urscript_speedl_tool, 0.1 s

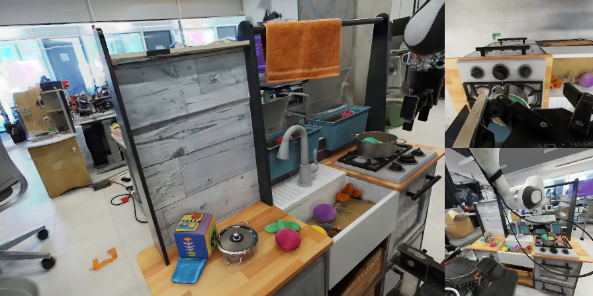R 535 253 673, 0 99 11, -85 6 -52, 89. Camera 538, -5 33 94, 99 14 0

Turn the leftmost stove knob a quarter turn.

halt
